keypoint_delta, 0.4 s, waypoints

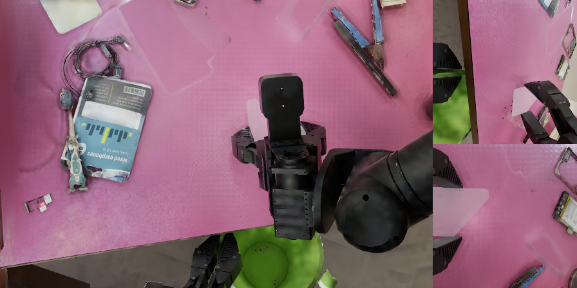R 85 1007 273, -5 86 50, 99 0 11, 71. L 12 1068 120, 30 52 80, 94 -29 -16, 9. Camera 1026, 0 97 25, 100 0 0

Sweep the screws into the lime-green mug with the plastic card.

R505503459512501499489500497 L500500500491503502509497499
